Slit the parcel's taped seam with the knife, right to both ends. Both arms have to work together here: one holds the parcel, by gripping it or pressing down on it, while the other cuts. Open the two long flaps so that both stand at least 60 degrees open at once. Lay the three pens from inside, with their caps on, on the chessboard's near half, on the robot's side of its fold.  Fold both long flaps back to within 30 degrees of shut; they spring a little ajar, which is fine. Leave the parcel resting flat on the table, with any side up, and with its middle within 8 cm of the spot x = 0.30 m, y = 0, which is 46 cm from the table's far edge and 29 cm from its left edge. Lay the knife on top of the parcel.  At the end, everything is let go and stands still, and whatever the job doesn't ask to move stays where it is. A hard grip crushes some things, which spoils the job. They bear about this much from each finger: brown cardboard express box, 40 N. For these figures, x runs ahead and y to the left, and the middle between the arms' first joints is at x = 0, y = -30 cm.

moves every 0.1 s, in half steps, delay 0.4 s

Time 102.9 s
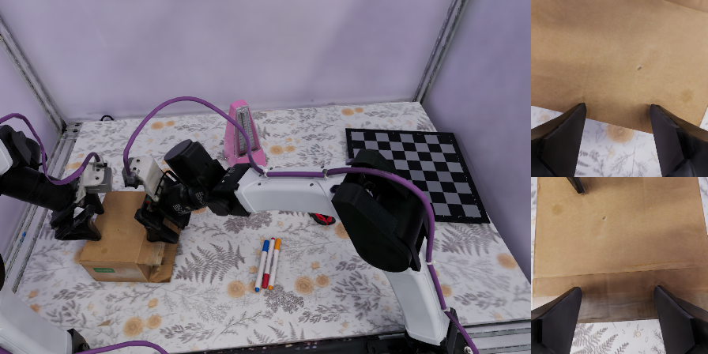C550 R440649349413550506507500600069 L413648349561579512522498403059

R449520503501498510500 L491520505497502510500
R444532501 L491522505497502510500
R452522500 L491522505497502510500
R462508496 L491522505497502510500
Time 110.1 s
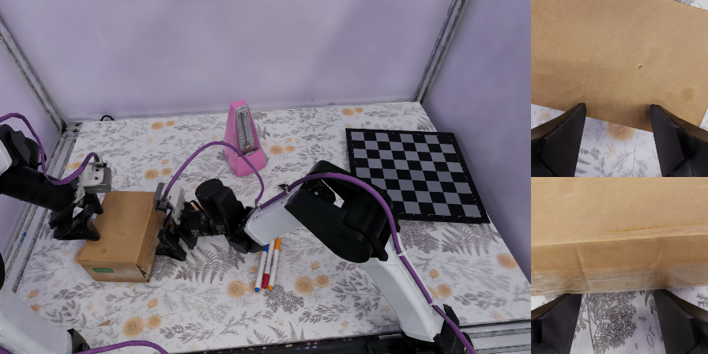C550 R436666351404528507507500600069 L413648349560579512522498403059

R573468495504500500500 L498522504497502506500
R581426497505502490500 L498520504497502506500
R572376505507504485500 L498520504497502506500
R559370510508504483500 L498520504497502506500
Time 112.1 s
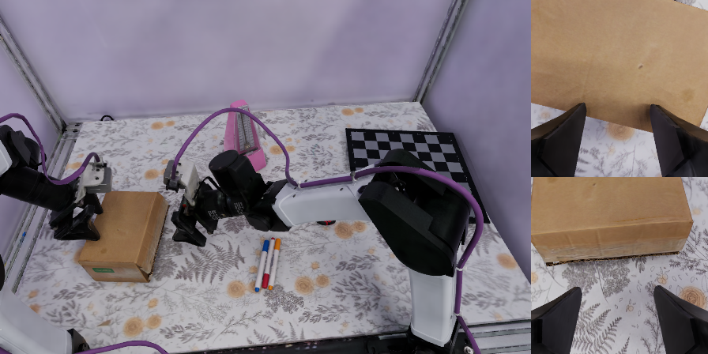C550 R450649349409540510510498600069 L413648349560579513523498403059

L498520504497502506500
R510502497494510497500 L497508506497502506500
R522504496491522493500 L495496506497502506500
R545506492481544486500 L491474505497502506500
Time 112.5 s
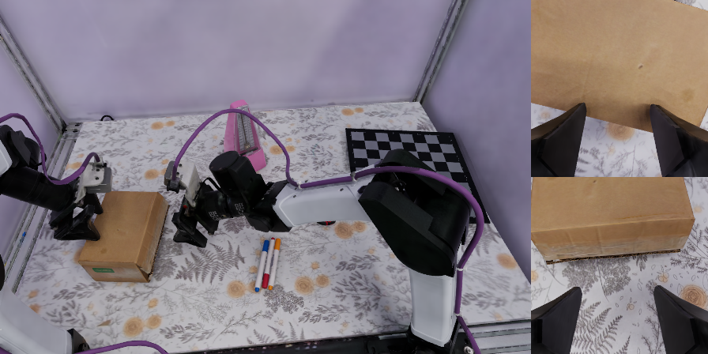C550 R451650349409540510510498599069 L413648349560579513523498403059

R561502492473562483500 L487450509499502508500
R570502486468574481500 L472430503499492506500
R574508487464580479500 L460420494499482506500
R581520491462586476500 L450432479498468504500
R589532492460588472500 L441444468498456504500
R595538489461590470500 L437448466500450504500
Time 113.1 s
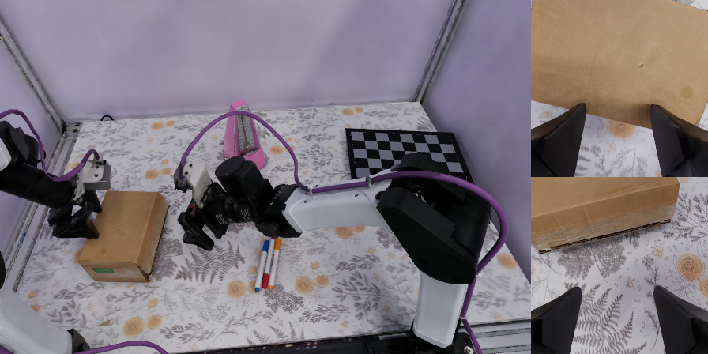C550 R459650348416548526531504595069 L412644350559580512523498403059

R598536487461590470500 L439448468501448506500
R598528487462590472500 L441456468500446504500
R593514491464592475500 L443462469498446502500
R589502490468592475500 L450470471498452502500
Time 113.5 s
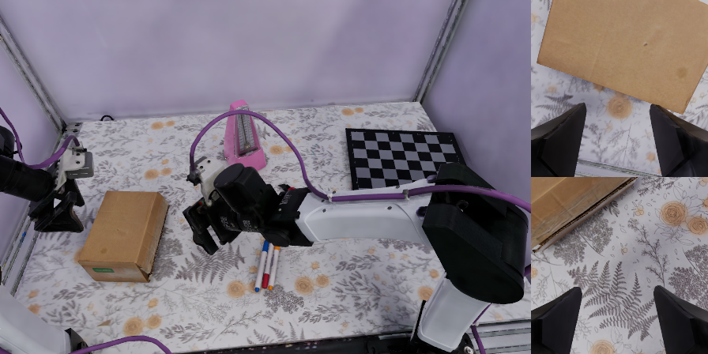C550 R470651347434561544564513576069 L404638348556580521537497407059

R591500488468592475500 L458476476498460502500
R594508483468590473505 L473482485500474504500
R600520479467590469505 L483486492500482504500
R594530481469578467500 L488488497501488506500
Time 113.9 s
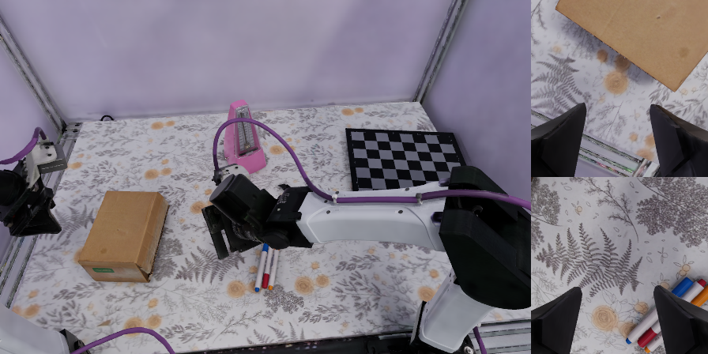C550 R482655345460576552587514548069 L397634344550580532556498417059

R584530484473568467500 L488488497501492506500
R565524490482548474500 L490488497501492506500
R544516498492532481500 L490488497501494506500
R528510501497520486500 L490490497501494506500
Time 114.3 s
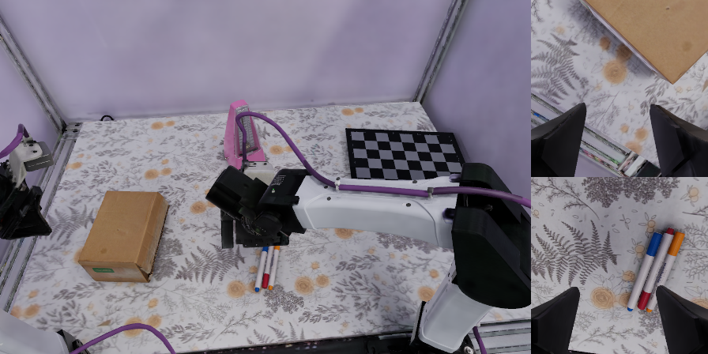C550 R493654342488587548599510506074 L394632342548580536565496424059

R520508506499512488500 L490492497502496504500
R515508507501510488500 L492496499
R513508509501508488500 L496498502
R511508509501506490500
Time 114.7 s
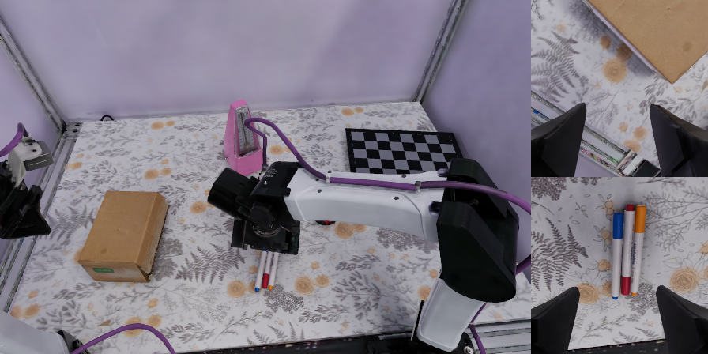C550 R500656340501591542599504489074 L394631342546581537567497426059

R509506507501504492500
R508502503
hold
hold
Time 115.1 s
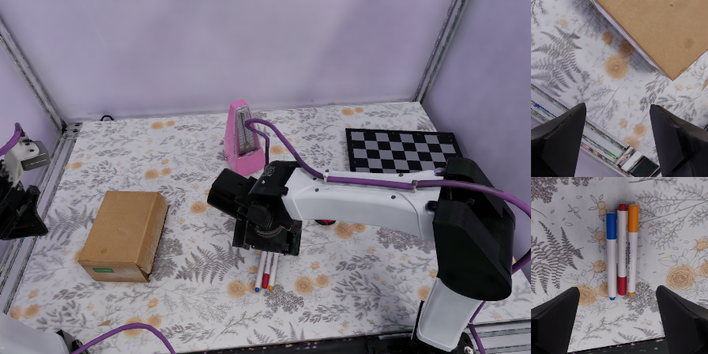C550 R501656340506591542599501486074 L393631341544581538568497427059

hold
hold
hold
hold
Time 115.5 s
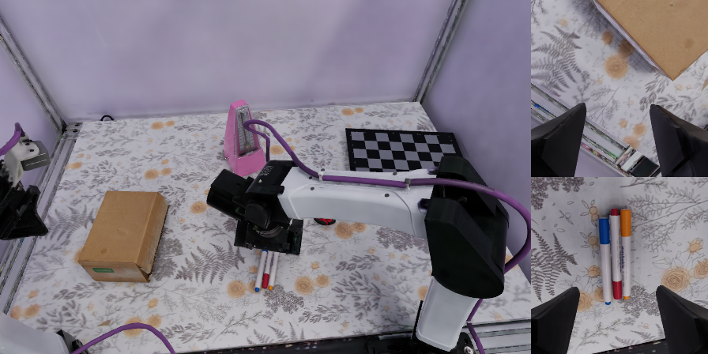C550 R502657341508590542599498484074 L393631341544581538568497427059

hold
hold
hold
hold
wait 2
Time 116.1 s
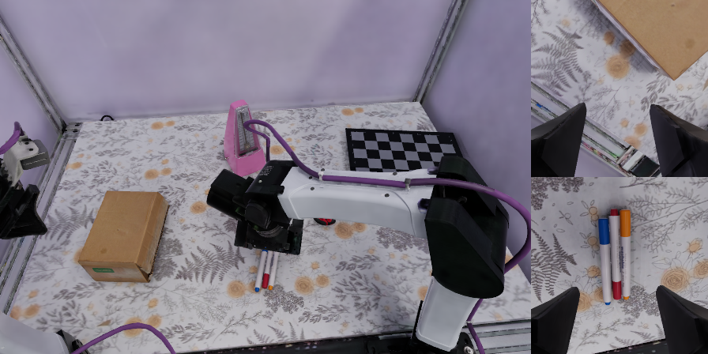C550 R502657341508590542599498484074 L393631342544581538568498427059

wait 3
R496514500
R496526500
R494552499500500500489
R498578498500502500489
R504588496498502498490
R502580496
R496560500
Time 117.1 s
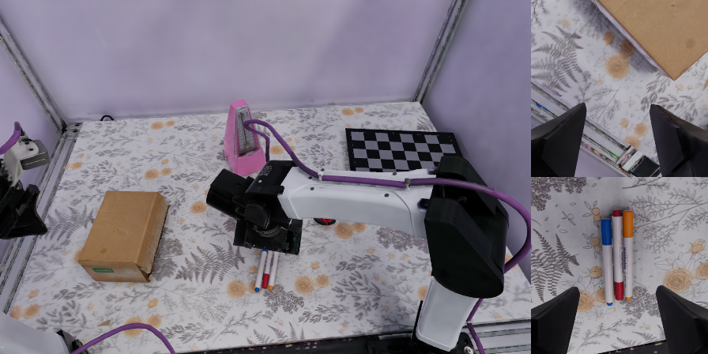C550 R501657341507590543599500484072 L393631342544581538568498427059

R496550502
R500542498
R502538496
R504530496
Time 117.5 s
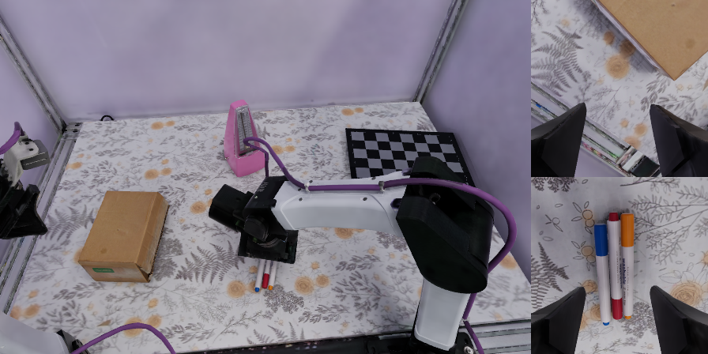C550 R502668341509590542599498484062 L393631342544581538568498427059

R507524495
R511520493
R513520491
R513518491
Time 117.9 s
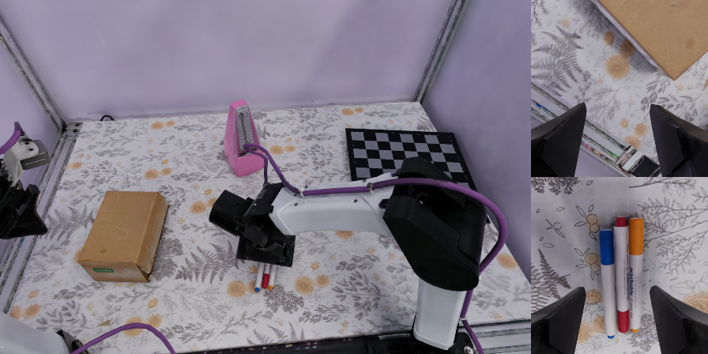C550 R500671342507590543599500484062 L393631342544581538568498427059

R513518491
R511514493
R504508496
R500504498
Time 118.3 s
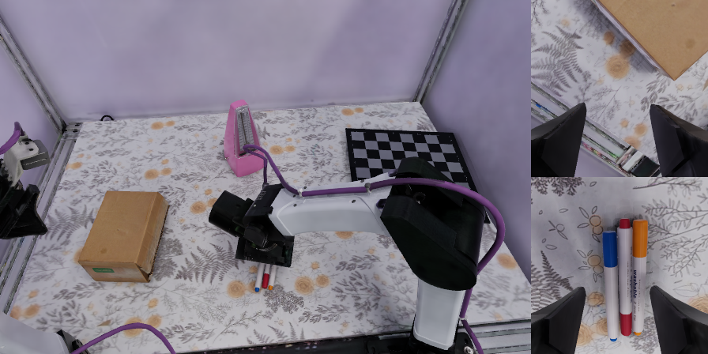C550 R500672342507590543599500484062 L393631342544581538568498427059

hold
hold
R500502498500498498495
R500500498500498498495
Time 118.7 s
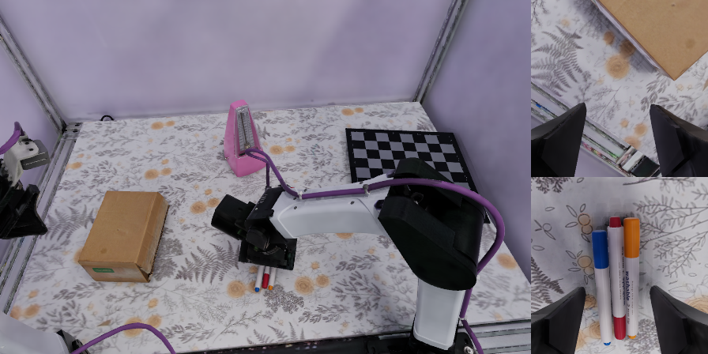C550 R502674341508590542599499483062 L393631342544581538568498427059

R500500498500498498492
R500500500500498500492
R500498500500500500492
R500498500500500500492
